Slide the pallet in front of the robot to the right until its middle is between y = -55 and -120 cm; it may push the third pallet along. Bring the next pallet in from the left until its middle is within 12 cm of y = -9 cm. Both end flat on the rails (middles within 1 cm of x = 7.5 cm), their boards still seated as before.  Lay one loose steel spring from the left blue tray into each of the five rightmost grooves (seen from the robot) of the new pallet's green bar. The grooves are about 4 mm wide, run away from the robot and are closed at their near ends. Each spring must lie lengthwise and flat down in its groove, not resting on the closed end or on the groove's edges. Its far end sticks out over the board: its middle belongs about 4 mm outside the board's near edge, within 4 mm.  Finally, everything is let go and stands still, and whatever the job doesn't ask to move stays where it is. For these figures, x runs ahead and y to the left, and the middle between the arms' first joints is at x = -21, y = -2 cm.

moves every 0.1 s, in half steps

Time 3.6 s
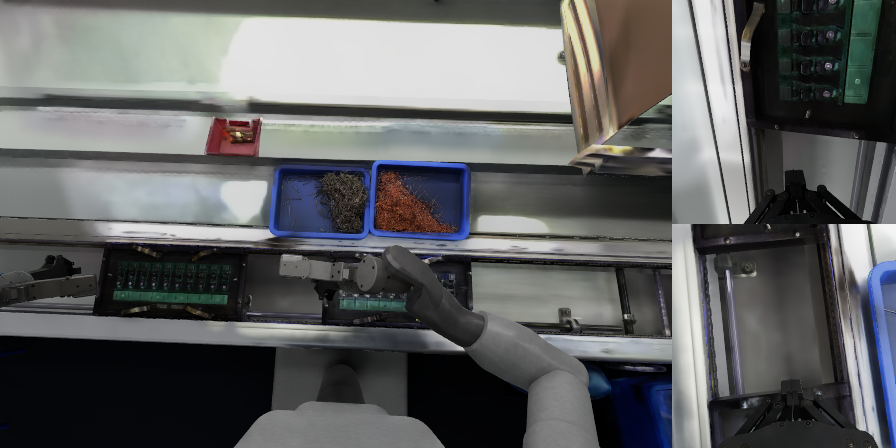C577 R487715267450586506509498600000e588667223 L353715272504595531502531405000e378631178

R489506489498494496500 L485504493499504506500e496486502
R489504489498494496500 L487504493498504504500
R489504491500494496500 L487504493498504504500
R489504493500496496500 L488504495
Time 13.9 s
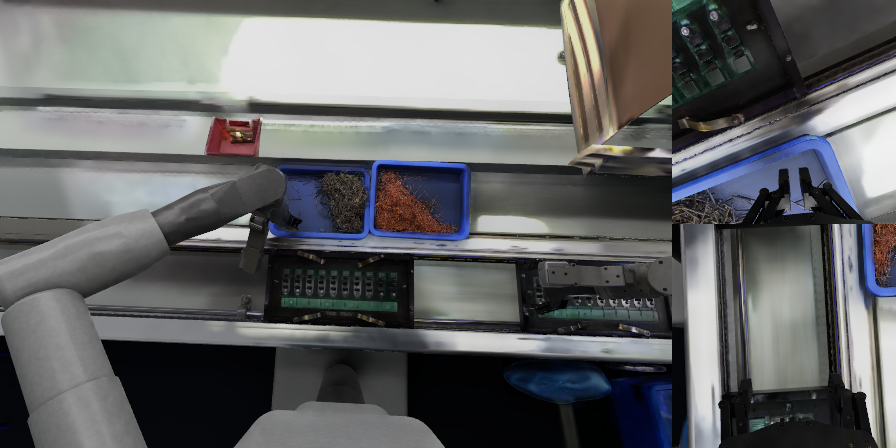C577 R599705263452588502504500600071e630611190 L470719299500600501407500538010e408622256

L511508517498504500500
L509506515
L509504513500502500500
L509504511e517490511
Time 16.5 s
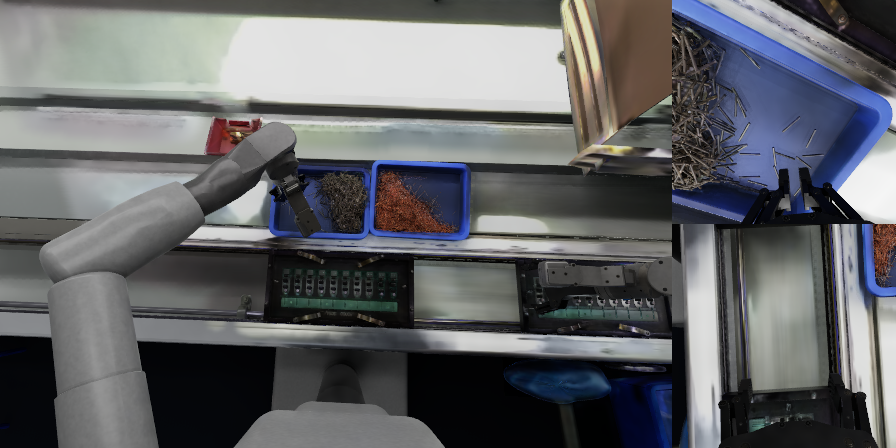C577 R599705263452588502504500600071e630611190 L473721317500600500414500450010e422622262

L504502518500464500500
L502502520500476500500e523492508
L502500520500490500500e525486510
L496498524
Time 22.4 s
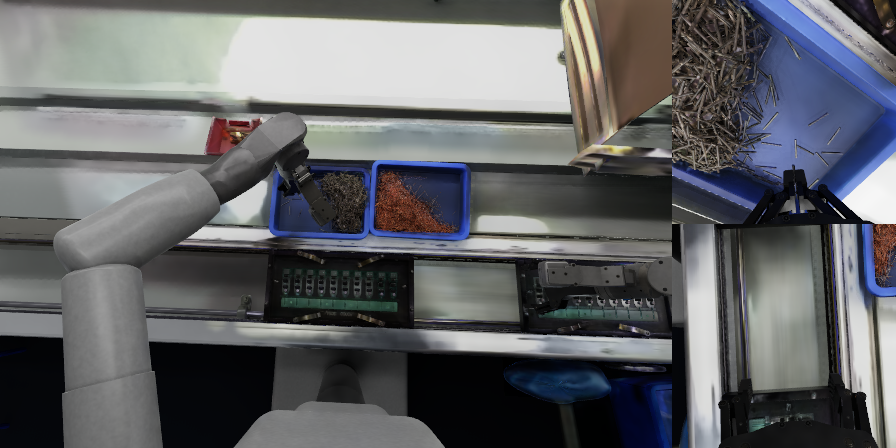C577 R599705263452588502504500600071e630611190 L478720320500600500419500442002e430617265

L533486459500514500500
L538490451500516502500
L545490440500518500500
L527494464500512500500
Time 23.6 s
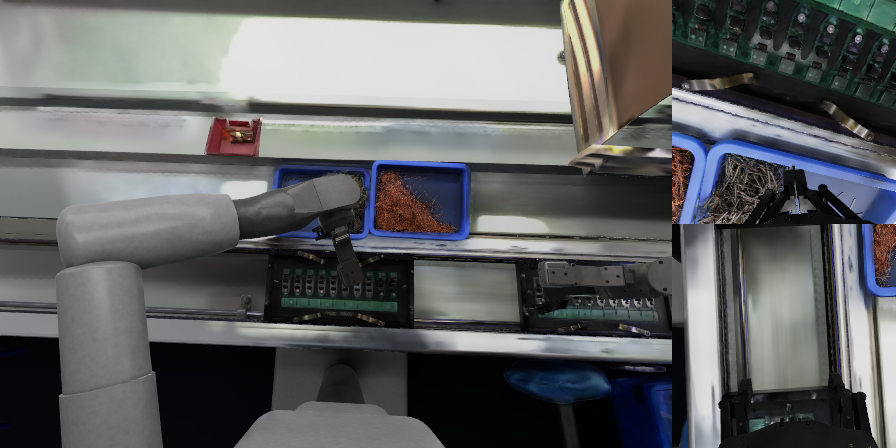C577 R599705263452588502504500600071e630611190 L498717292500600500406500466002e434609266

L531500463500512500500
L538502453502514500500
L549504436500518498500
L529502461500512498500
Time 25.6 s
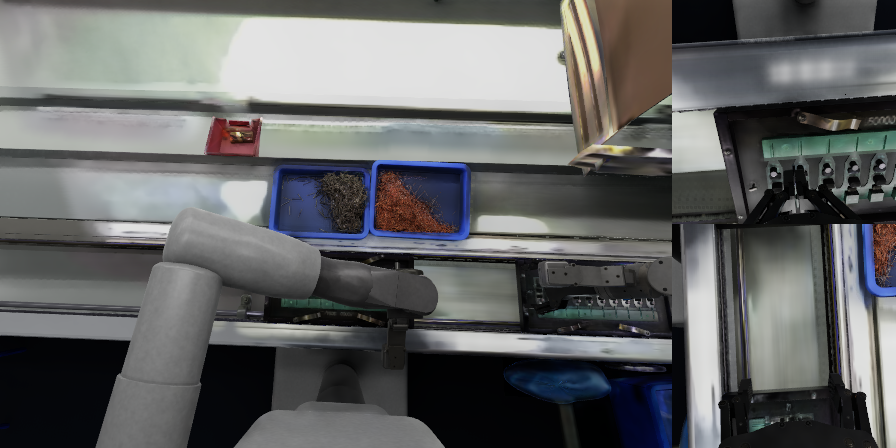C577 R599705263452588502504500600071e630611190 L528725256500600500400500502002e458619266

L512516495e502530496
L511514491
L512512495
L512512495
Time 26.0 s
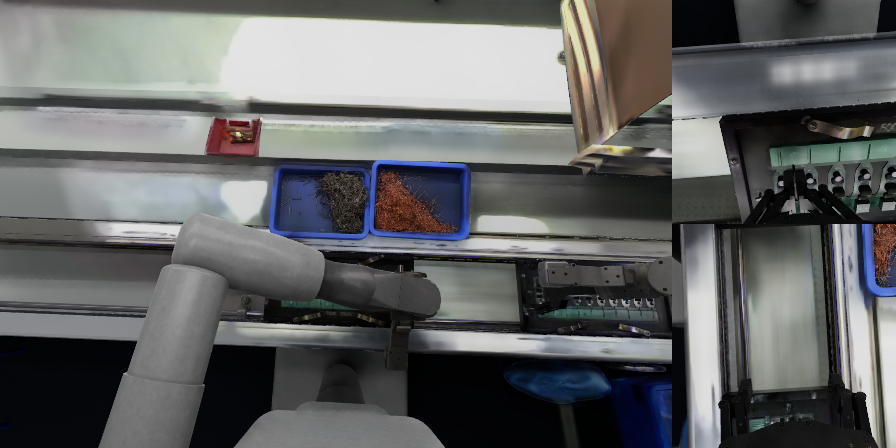C577 R599705263452588502504500600071e630611190 L530727255500600500400500503002e459623265

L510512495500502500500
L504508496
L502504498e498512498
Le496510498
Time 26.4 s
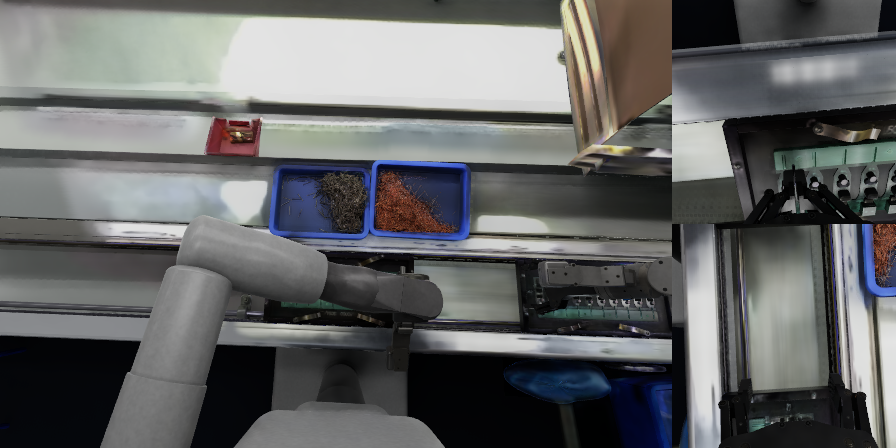C577 R599705263452588502504500600071e630611190 L531728255500600500400500504002e460625265

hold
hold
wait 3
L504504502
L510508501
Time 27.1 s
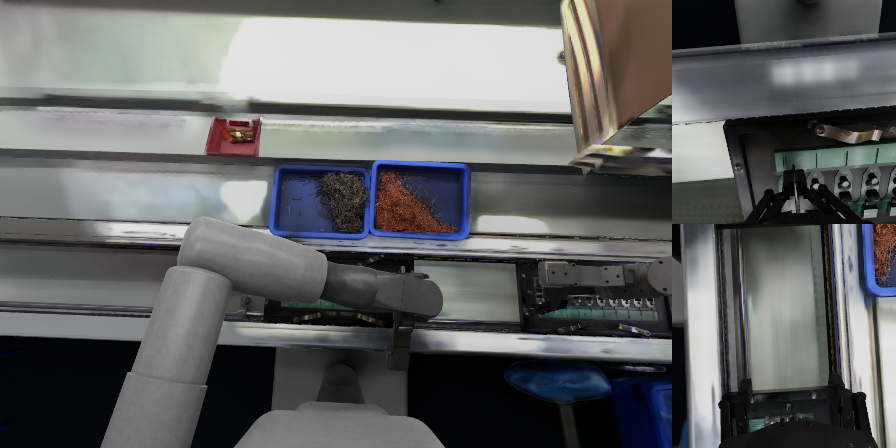C577 R599705263452588502504500600071e630611190 L531729255500600500400500503002e460626264

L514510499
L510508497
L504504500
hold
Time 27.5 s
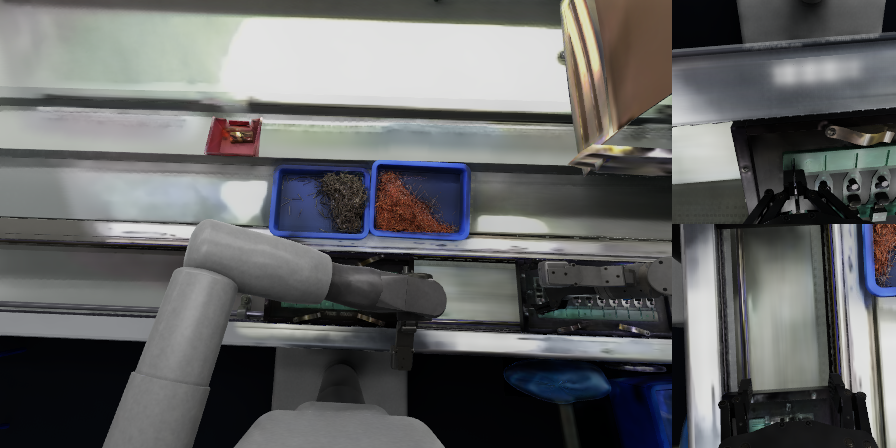C577 R599705263452588502504500600071e630611190 L533730255500600500400500503002e462627264

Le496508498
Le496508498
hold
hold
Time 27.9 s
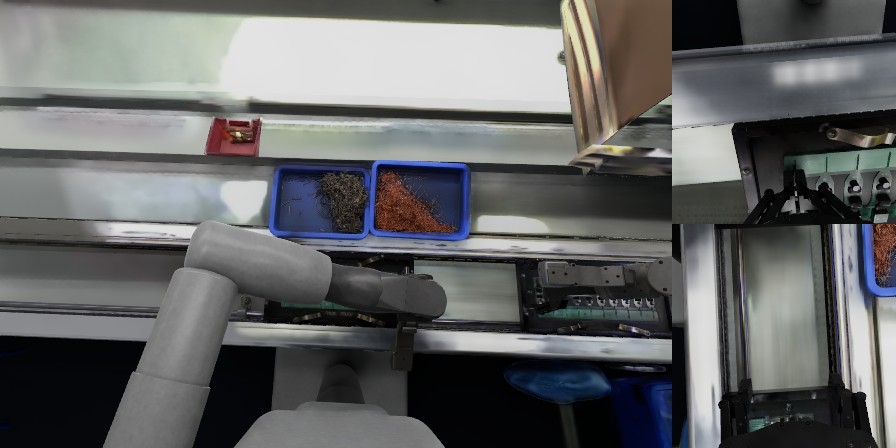C577 R599705263452588502504500600071e630611190 L533730255500600500400500504002e461628264

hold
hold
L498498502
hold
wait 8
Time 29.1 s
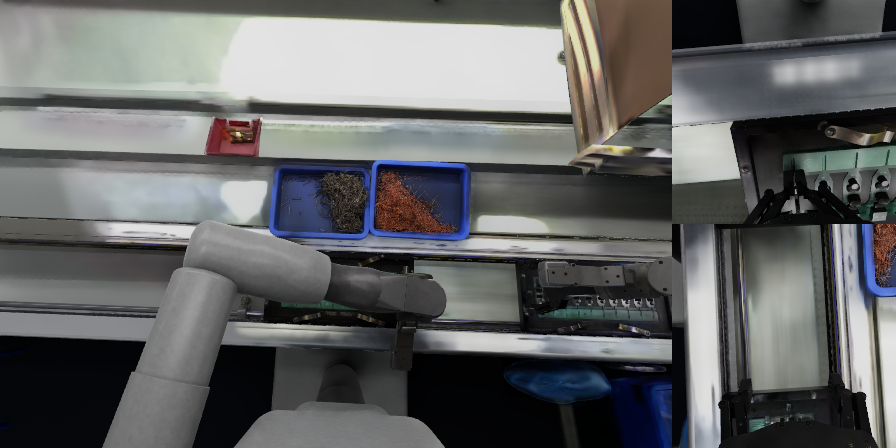C577 R599705263452588502504500600071e630611190 L533730255500600500400500504002e461628264

L500500500500500500514
L500500500500500500505
hold
hold
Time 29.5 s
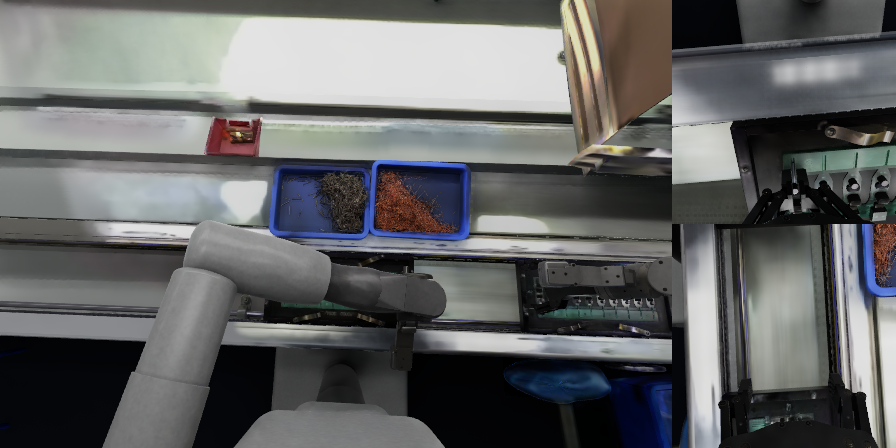C577 R599705263452588502504500600071e630611190 L533730255500600500400500504005e461628264

hold
hold
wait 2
L498492500
L498484500
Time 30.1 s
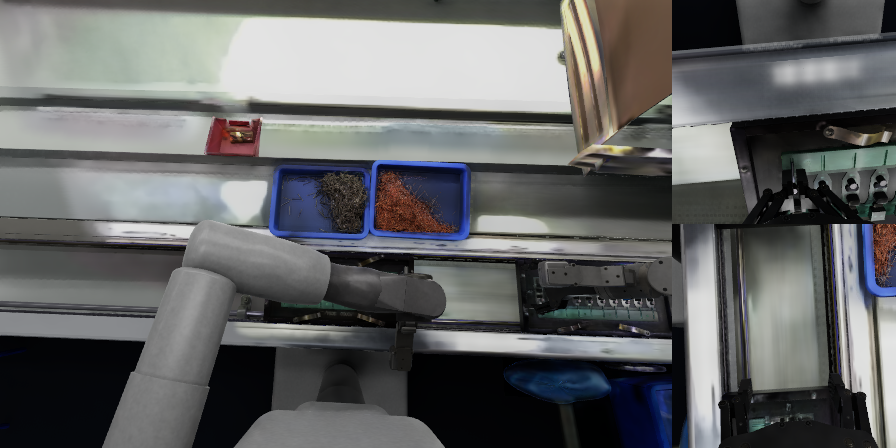C577 R599705263452588502504500600071e630611190 L533729255500600500400500504004e460627264

L486466519500494500506
L473452536500488500506
L462454551502486500500
L460462552502486500500
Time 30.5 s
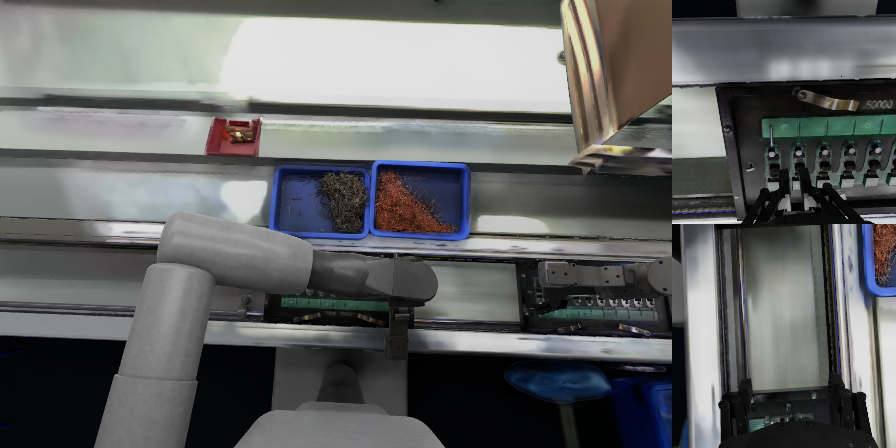C577 R599705263452588502504500600071e630611190 L527721262500600500400500496010e453622266

L456468552502486500500
L457478556502486500500
L453488556500486500500e462470503
L453494556500486500500e466470501
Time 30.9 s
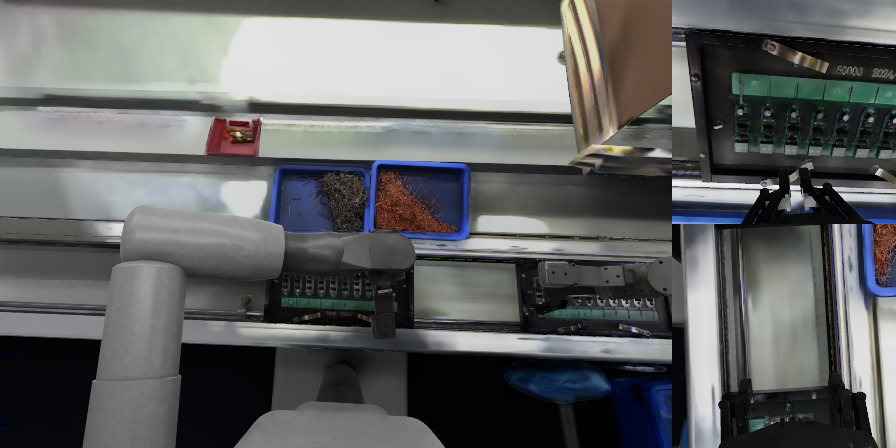C577 R599705263452588502504500600071e630611190 L519718270500600499401500488010e446618267

L449498565502486500500
L449500563502486500500
L449500561500486500500
L451500560500486500500
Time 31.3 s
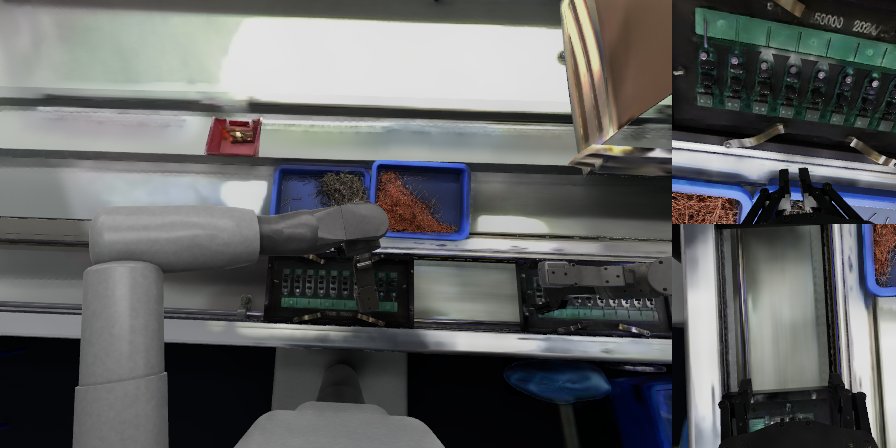C577 R599705263452588502504500600071e630611190 L508717283500600499402500478010e438615266

L451500562502486500500e480480498
L451500560502486502500e484478497
L447500563502486502500
L447500563500486500500
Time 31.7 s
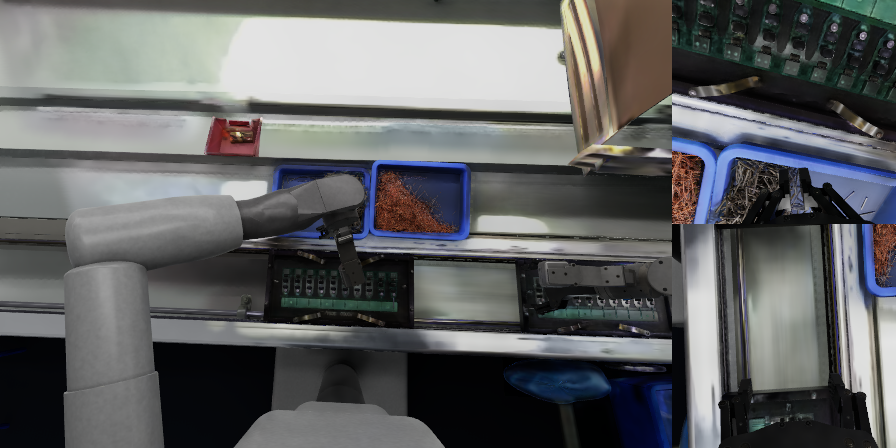C577 R599705263452588502504500600071e630611190 L499717295500600500405500470010e433613266

L449500561500486500500
L449500561500486500500
L449502559500486502500
L447504559500484502500e496494498
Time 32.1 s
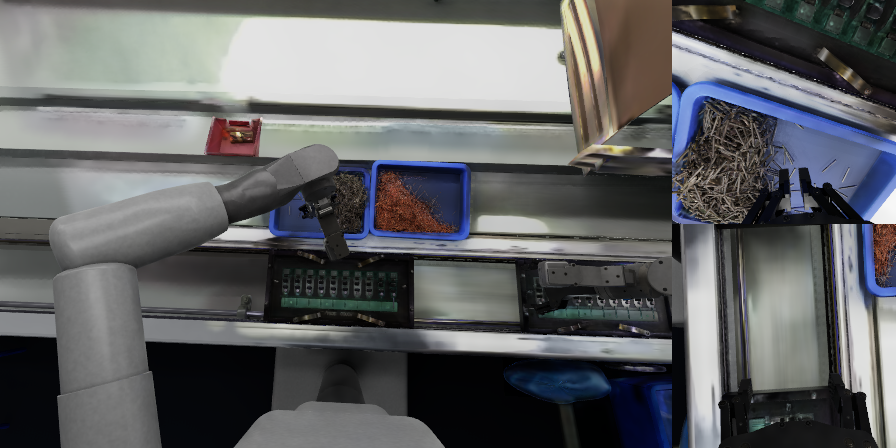C577 R599705263452588502504500600071e630611190 L489717306500600499408500461010e430613265

L450508554500486500500e500498500
L454508554502488502500
L464508543502490500500
L471510533500492500500
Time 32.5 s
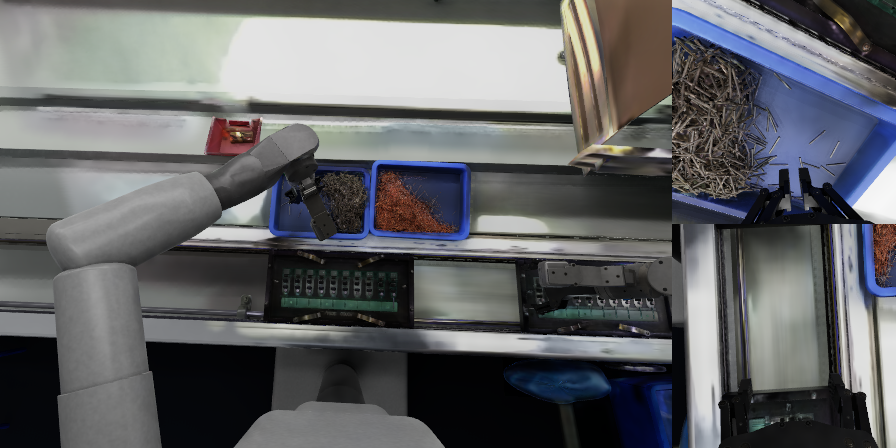C577 R599705263452588502504500600071e630611190 L482718315500600500411500455010e430613265

L480508522
L483508517
L487510513
L487512515
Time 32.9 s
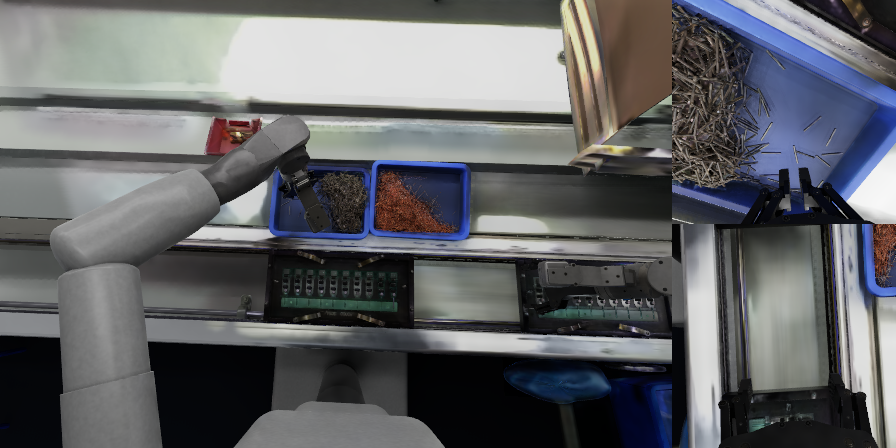C577 R599705263452588502504500600071e630611190 L478720319500600500412500453010e430615265

L491510513
L491508511e510498503
L491508511500498500500e510496503
L489506513
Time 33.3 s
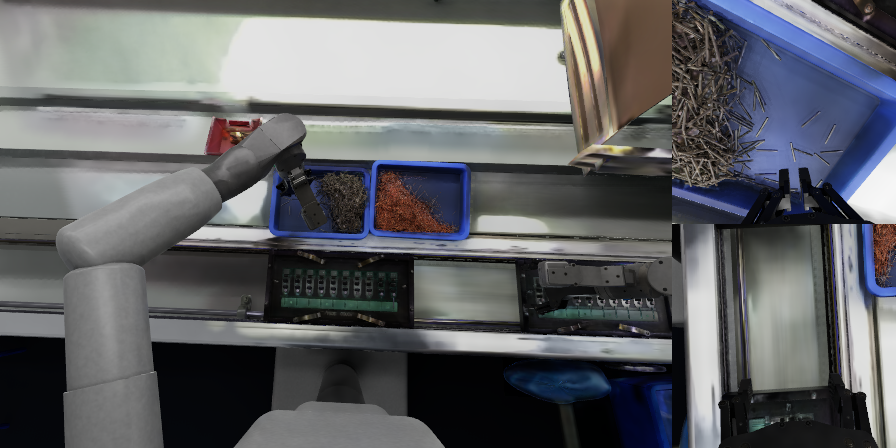C577 R599705263452588502504500600071e630611190 L476722321500600499412500453010e432616266

L493504513
L497504506
hold
hold
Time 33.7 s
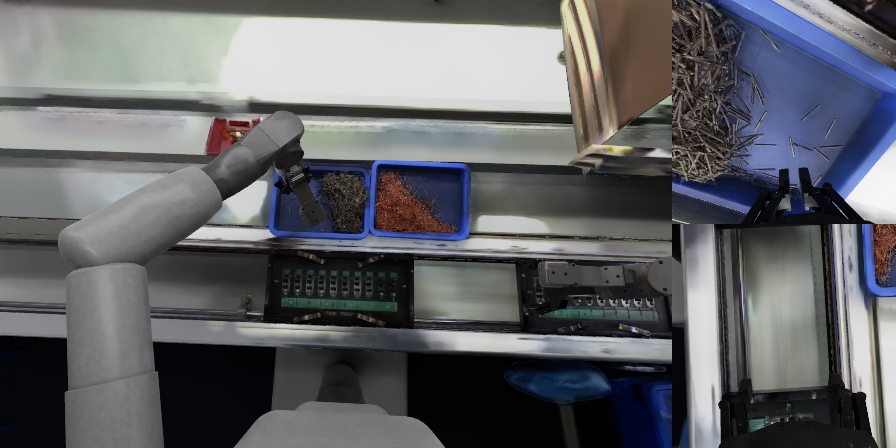C577 R599705263452588502504500600071e630611190 L475722322500600500412500452010e432616266

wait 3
L500512498500490500500
L500526496500482500500
L499526494500484500500
L502520496500490500500
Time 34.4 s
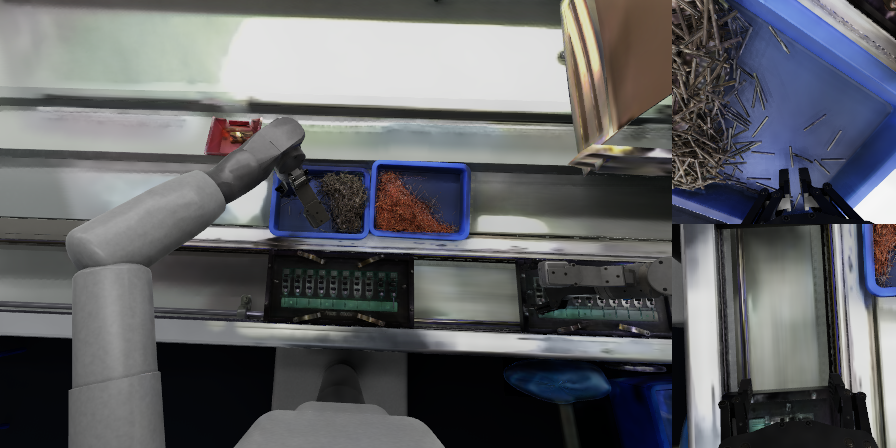C577 R599705263452588502504500600071e630611190 L475726321500600500417500444010e433619266

L502516498
L502516500
L500512500
L500506500
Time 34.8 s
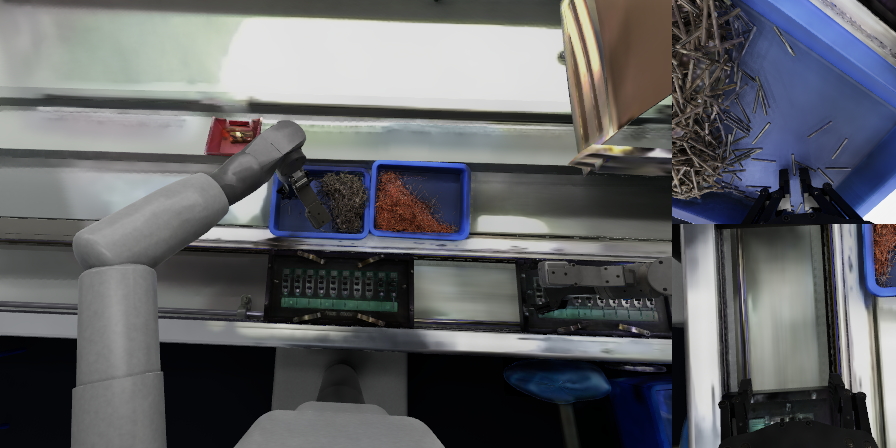C577 R599705263452588502504500600071e630611190 L475729321500600500418500443010e434620266

L500504500500500500495
L500506498500500500495
L500504498500500500495
hold
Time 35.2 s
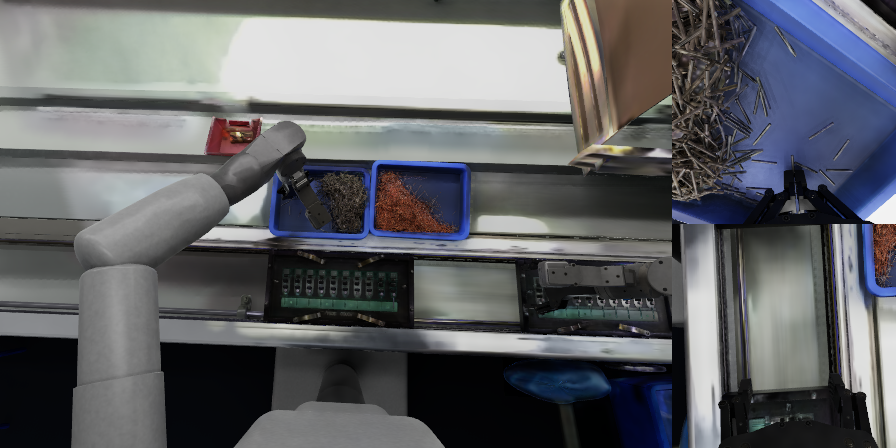C577 R599705263452588502504500600071e630611190 L475729321500600500418500443002e434620266

L498496498
L498490498
L498466500500498500508
L498446502
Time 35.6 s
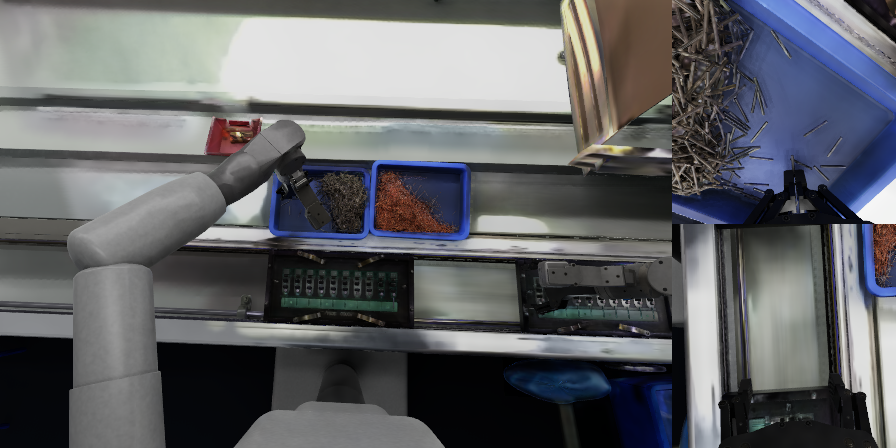C577 R599705263452588502504500600071e630611190 L475727321500600500418500443002e433619265

L502458506
L502482504
hold
hold
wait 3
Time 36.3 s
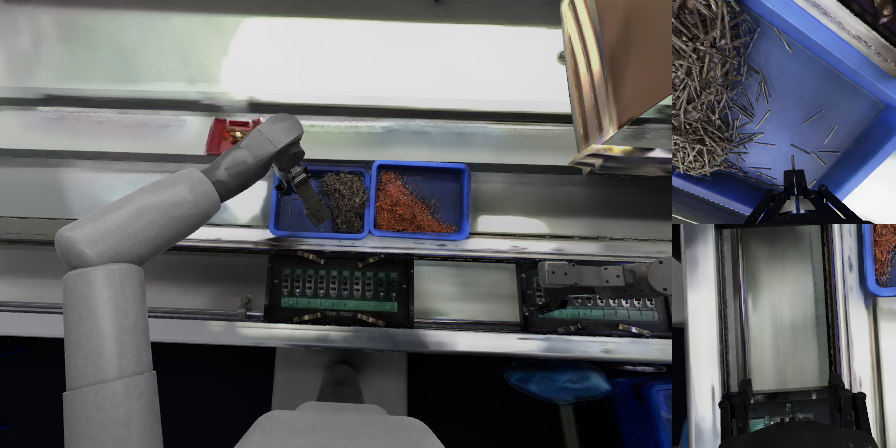C577 R599705263452588502504500600071e630611190 L475722321500600500418500443002e431616265

hold
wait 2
L518490478502508502500
L534478455504514502500
L534478457504514500500
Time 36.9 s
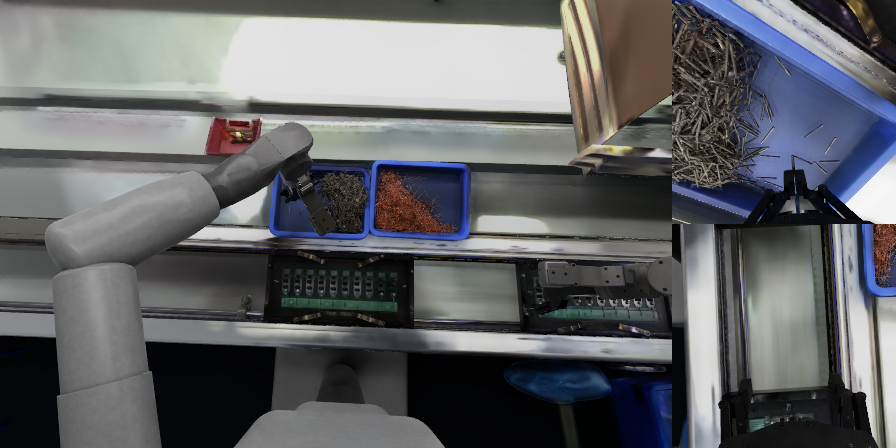C577 R599705263452588502504500600071e630611190 L479719316500600502415501447002e430613265

L530486455504514502500
L536490449506516503500
L545492438504520502500
L529494461502514500500
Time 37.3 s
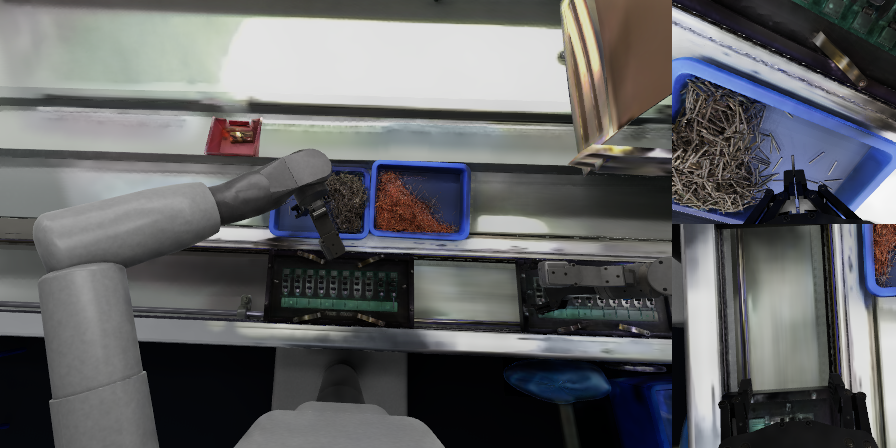C577 R599705263452588502504500600071e630611190 L486717306499600505410501456002e429608265

L527498462504512502500
L534500451506514501500
L547500434504520502500
L529500459502512502500
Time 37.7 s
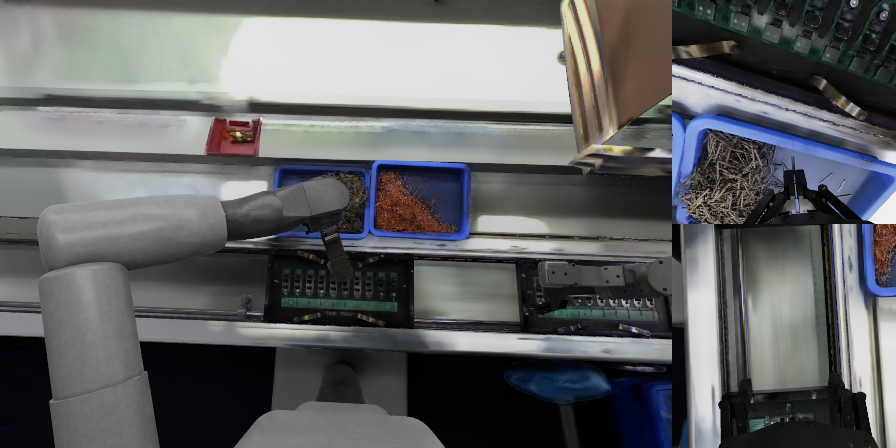C577 R599705263452588502504500600071e630611190 L493717297499600508406502465002e431607265

L529502459504512502500
L534502451506514501500
L547504434504520502500
L529502459502512500500
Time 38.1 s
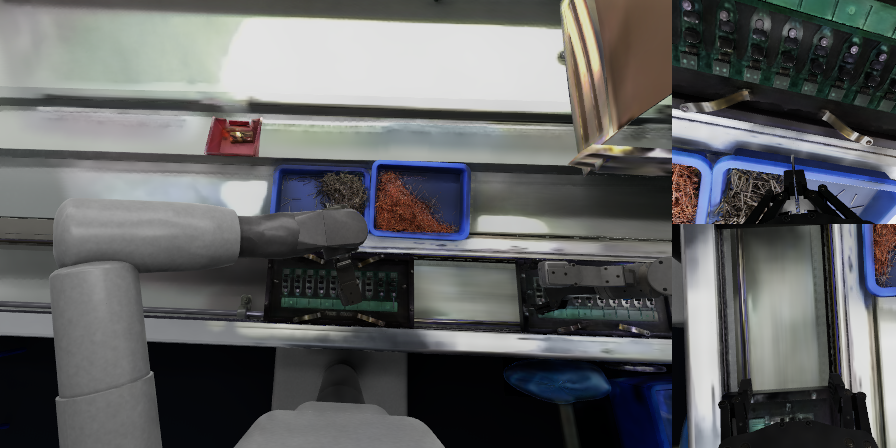C577 R599705263452588502504500600071e630611190 L499717287498599512404502474002e435606266

L529504459502512500500e514510503
L536506453506514501500
L546510432504518502500
L530506453502514502500
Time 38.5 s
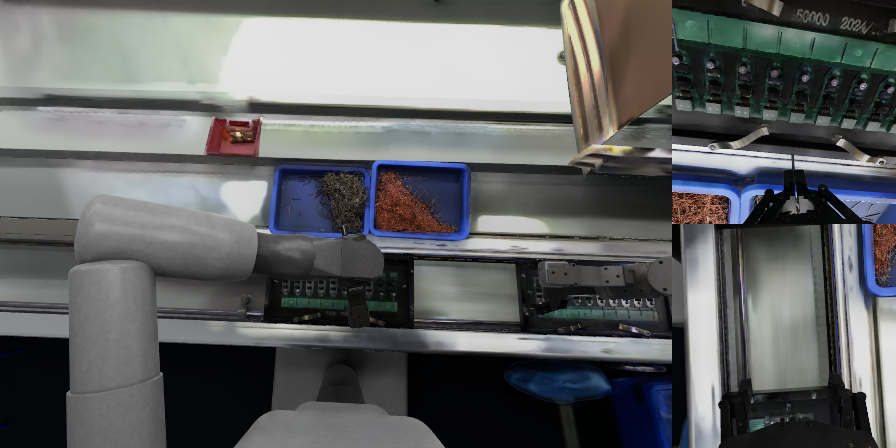C577 R599705263452588502504500600071e630611190 L505717280499599516402502481002e439607266

L528508455502514502500
L536510449504514502500
L544514432504518502500e540526503
L529508457502512502500e522526502
